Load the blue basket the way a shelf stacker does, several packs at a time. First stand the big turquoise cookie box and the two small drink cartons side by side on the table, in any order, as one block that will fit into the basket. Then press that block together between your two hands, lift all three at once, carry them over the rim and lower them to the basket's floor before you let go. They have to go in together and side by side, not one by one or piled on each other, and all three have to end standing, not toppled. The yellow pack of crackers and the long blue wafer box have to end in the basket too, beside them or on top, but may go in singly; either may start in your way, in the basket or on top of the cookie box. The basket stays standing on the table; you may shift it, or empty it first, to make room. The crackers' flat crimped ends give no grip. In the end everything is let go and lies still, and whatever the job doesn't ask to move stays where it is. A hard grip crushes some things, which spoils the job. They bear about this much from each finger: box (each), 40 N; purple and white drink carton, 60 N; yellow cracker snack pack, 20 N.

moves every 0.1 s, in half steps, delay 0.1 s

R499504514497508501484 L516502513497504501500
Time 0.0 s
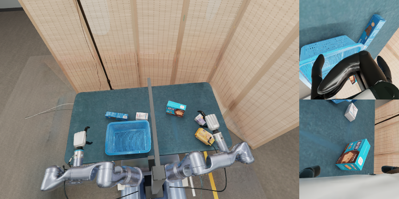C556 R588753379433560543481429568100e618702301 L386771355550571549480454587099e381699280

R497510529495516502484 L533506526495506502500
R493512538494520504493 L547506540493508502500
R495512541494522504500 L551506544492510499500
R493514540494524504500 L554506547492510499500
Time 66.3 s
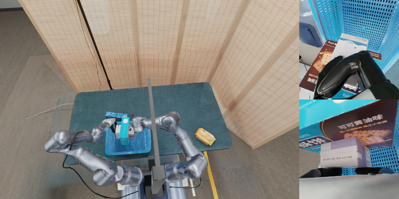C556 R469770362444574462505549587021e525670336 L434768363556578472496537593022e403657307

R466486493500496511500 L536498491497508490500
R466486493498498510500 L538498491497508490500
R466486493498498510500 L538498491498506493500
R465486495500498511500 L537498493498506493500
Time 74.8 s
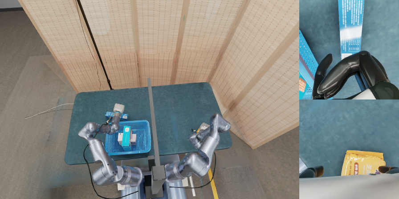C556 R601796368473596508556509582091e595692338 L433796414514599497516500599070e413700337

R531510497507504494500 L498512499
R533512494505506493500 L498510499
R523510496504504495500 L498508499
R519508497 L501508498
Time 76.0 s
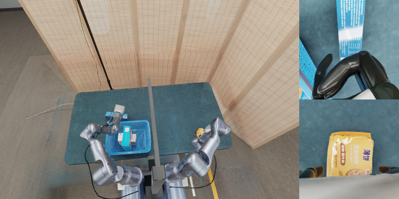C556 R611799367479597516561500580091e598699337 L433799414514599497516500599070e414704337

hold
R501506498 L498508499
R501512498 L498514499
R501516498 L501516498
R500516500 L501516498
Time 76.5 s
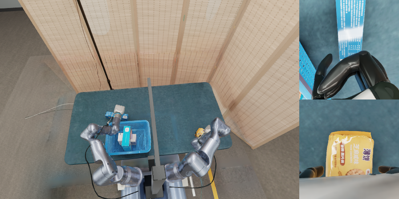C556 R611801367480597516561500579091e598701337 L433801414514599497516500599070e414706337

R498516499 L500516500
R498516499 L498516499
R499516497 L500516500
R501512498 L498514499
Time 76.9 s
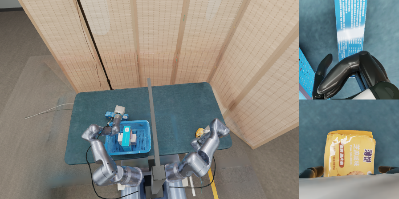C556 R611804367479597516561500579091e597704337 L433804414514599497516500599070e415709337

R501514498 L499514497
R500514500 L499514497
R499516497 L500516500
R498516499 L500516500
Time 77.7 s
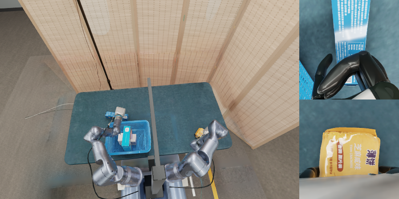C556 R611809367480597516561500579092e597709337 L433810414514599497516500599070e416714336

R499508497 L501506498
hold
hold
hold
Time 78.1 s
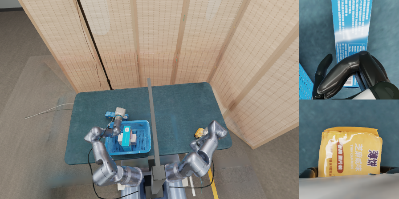C556 R611810367479597516561500579092e597710337 L433811413514599497516500599070e416715336

hold
R500500500503500499460 L500502500501500503460
R500500500503500499460 L500500500501500503460
R500500500500500500476 L500500500500500500460
R500500500500500500487 L501498503500500500465
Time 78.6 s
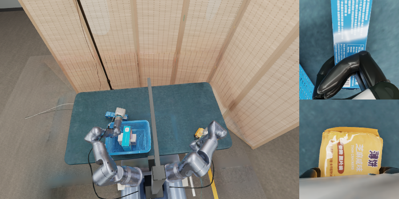C556 R611810367480596516561499579069e597710336 L433811413514599497516500599041e417715336

R500500500500500500487 L501498503500500500465
R500500500500500500487 L502498501500500500465
hold
R500498500
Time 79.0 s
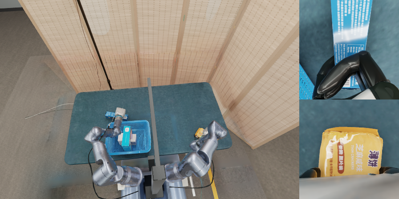C556 R611810367479596516561499579069e597709336 L433811413514599497516501599041e416713336

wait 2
R500484500 L499482502
R500468500 L499468502
R502444505 L499444504
R504428506 L499430502
R504450506 L499452504
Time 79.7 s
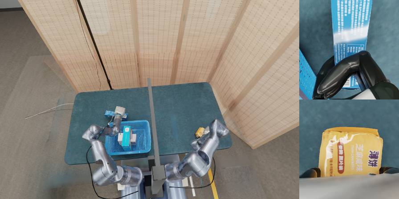C556 R611801366479597515561501580069e598703336 L433801413514599497516501599041e415708337

R504480506 L499484502
L501504496
hold
hold
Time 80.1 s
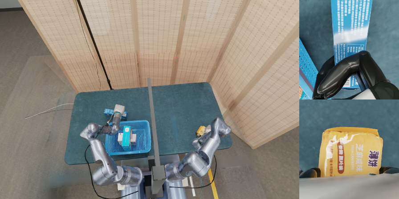C556 R611799367480597516561499579069e598699336 L433799414514599497516500599041e414702337

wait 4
L501468498
L501434496502502501490
L501406496509508504490
L502400490513512505490
L508402480517518507490
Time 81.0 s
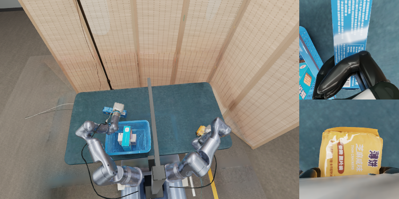C556 R611799367479597516561499579069e598699336 L433784411512599500521497598041e410692334

L508406475520520508490
L506412468522522511490
L504412467522522511490
L507418466522524511490
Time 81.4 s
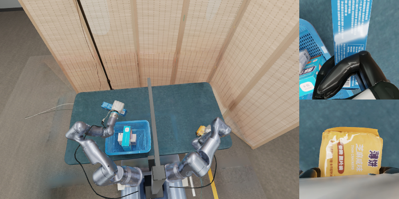C556 R611799367479597516561499579069e598699336 L435766405507599513536485592041e404682327

L506426464520524510490
L514438460516526508490
L516446459512526507490
L524462456508526507490
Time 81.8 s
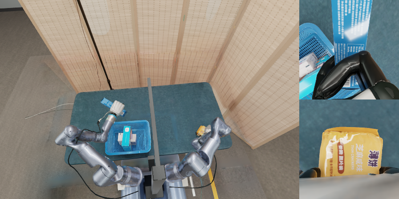C556 R611799367479597516561499579069e598699336 L438753397505597523553478582041e399674319

L529472453504528506490
L538488448496530505490
L538496448493530506490
L542506448491530505490
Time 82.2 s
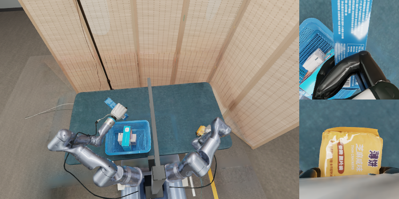C556 R611799367479597516561499579069e598699336 L445750388506598521569480570041e397669312

L541510450490528504490
L541514450488528504490
L541512452490528504490
L542512454491530507490
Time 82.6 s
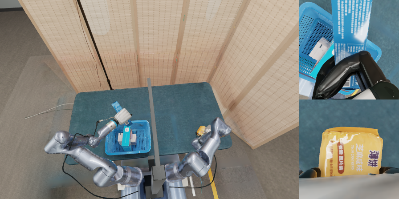C556 R611799367480597516561499579069e598699336 L454753377508599511582487556041e398665310

L544512453490530504490
L544512453490528504490
L542512454491528505490
L543512452491530505490
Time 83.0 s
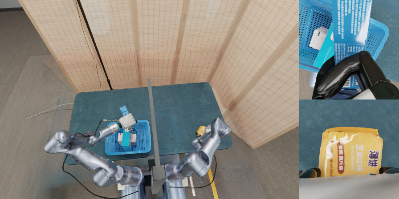C556 R611799367480597516561499579069e598699336 L463756367507600501591493540041e399663310

L543514452490530504490
L544520455490528504490
L543524457491528505490
L538532459492526503490
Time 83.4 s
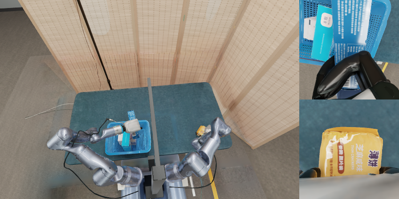C556 R611799367480597516561499579069e598699336 L472760358504600492598498522041e402664314

L534540462493524502490
L530552469493518502490
L525558475495514502490
L516562482495510502490
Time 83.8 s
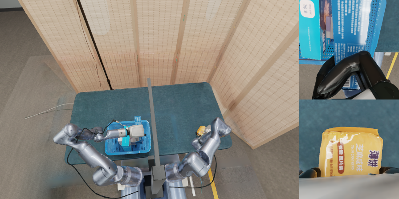C556 R611799367480597516561499579069e598699336 L477769352501599488600500509041e403671321

L510564487496506500490
L503568493
L502568494
L501568498
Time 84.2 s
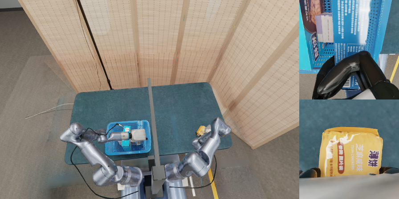C556 R611799367480597516561499579069e598699336 L478783350500599487600501506041e402683327

L501568498
L501540498
L501534496
L503536499
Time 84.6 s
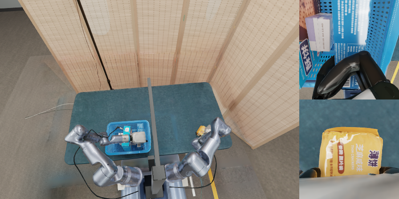C556 R611799367480597516561499579069e598699336 L479793351500599486600500506041e402693329

L501540496
L503520499
L503516499
L503518499
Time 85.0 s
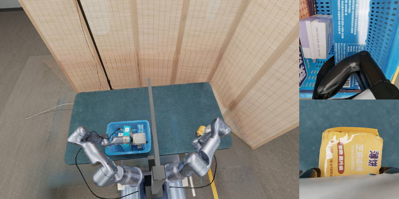C556 R611799367479597516561499579069e598699336 L479798351500599486600501506041e403699329

L501520496
L501516498
L501514498
L501508498
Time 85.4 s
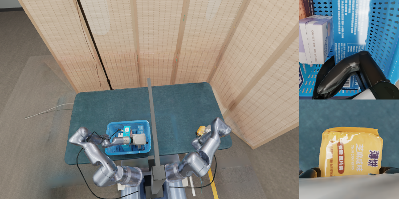C556 R611799367479597516561499579069e598699336 L478802350500599486600501506041e403702329

L501508498
L501512498
L501512496
L501506496
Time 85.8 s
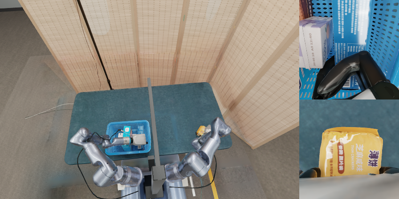C556 R611799367479597516561499579069e598699336 L479804351500599486600500506041e404704330

L501502496
L501502496
L501502496
L500500496
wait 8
R479496505499488502490 L500500500500500500522
R460492508498476506490 L500500500500500500522
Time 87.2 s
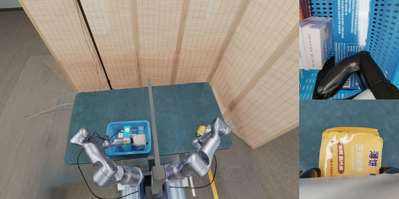C556 R610798367479596516558500581069e598698336 L479804350500599486600500506041e404704330

R444488512497468507490 L500500500500500500518
R439488512497466507490 L501500503500500500506
R435488513497462507490 L500492504
R437488512497462507490 L500484504
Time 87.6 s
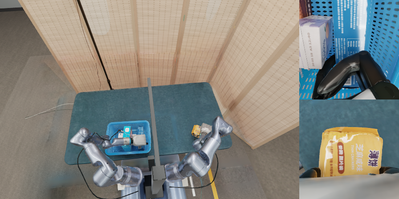C556 R597796370471595507537504593069e598694336 L479804350500599485600500506049e403703329

R435486511496462509490 L501478503
R435486513496462509490 L501478503
R435486513497464507490 L500474504
R435488513497464507490 L500472504
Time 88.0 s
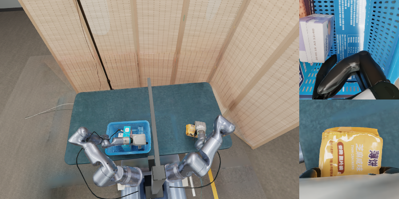C556 R584793373464593497511508599069e598687334 L478800349500599485600501506050e403700329

R435488511496462509490 L499468502
R437488512496462509490 L498464499499500497500
R439488512497462507490 L498460499
R437488514496462509490 L499460497499500497500
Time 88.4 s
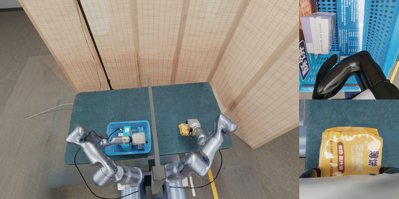C556 R571791375461591484484510598069e597682333 L478793349502599485600499506050e402694328

R435486513496462509490 L497462492
R437486512497462507490 L493462491496500499500
R436488509498464506490 L492462488494498498500
R437488507500464504490 L492460488497500497500
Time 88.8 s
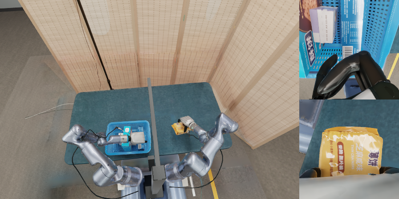C556 R558788377460587472459510591069e596678333 L477785347503598481600498507050e401686326

R435486502500464504490 L491460484495500496500
R435486500503464503490 L491460486495500496500
R435488496504466501490 L491464486495500496500
R434488493504468501490 L489468485495498496500
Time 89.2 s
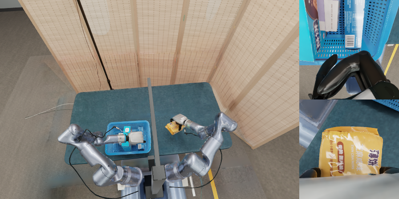C556 R545785378465587465438507578069e594677334 L475778343507597477600495508050e401679323

R432488488506470500490 L486468481495498496500
R434488487509470499490 L486468481495500496500
R432488482506472500490 L485472483497500497500
R432486482506472500490 L484476485497500497500
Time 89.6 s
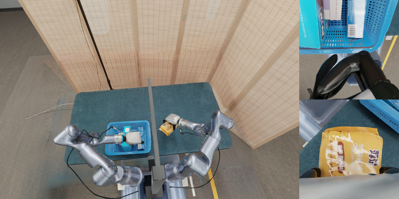C556 R532782375473589463423504564069e590677337 L472771339510596473599493509050e400673320

R433486480507472498490 L482478484
R433488480507472498490 L480482486
R433488480506472500490 L482482486
R432486482509472499490 L482482486498498499500
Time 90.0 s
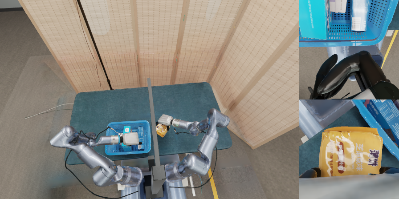C556 R518779371481591463412501548069e585676340 L469768336511595472599492509050e400669316

R434486482509472499490 L478486489500498500500
R432486482506472500490 L478490491504500501500
R436488483507472498490 L478492491506502502500
R434488482509472499490 L476492490505502504500
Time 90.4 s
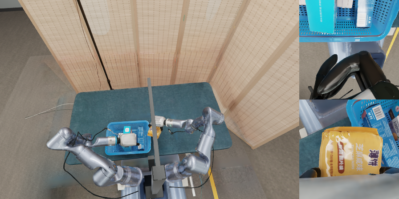C556 R505776368488593466405499530069e579676343 L465765333510596473599492509050e399666313

R433488480509472499490 L475494492505500504500
R435488481507472498490 L475496492505500504500
R434494482507472498490 L475498492507500505500
R434502482510472497490 L474498494507502505500
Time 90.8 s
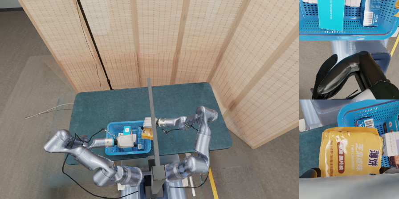C556 R492774365495595469401499511069e570676346 L460764332507597477600495508050e399663310

R440518483507474498490 L474498494507502505500
R446532483506476500490 L473500498509502506500
R466546489504484500490 L475500497507500505500
R480548490501492498490 L482500497
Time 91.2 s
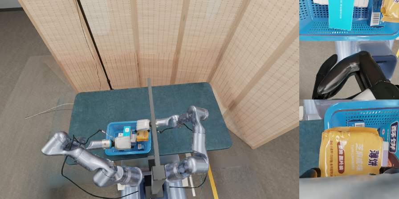C556 R482779362500597474400499495069e562680349 L455764330503598482600498506050e399662307

R491542494 L487500499504500501500
R495534496 L488500502
R500528500 L489500500503500503500
R500524500 L491502501
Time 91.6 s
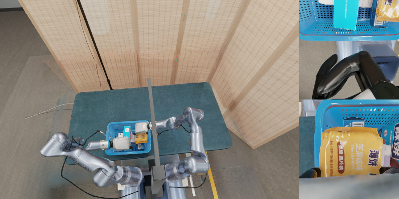C556 R480785362501597474400500494069e559686351 L453764330502599483600499506050e398662306

R501520498 L494502500
R501518498 L494502500
R502512501 L495500502
R502512501 L493500502504500501500
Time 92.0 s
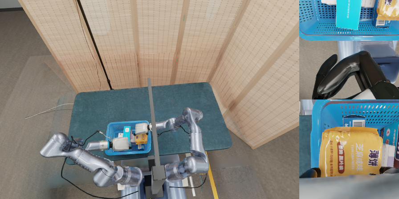C556 R480788362501597474400500494069e559689352 L452764330502599484600499506050e398661305

R500514500 L489500500506500502500
R501516498 L490500498
R501510498 L496500500
R500504500
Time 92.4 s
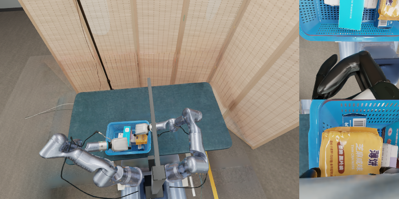C556 R480790362501597474400500494069e559691352 L451764329501599486600500506050e398661304

hold
hold
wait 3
R500502500500498500525
R500502500500498500525
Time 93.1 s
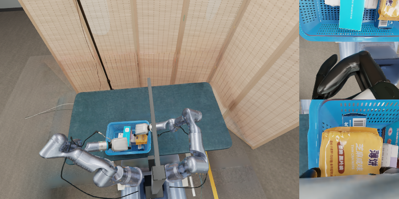C556 R480791362501596474400499494070e559691352 L451764329501599486600500506050e398661304

R500500500502498501512
R501500498500500500505
hold
hold
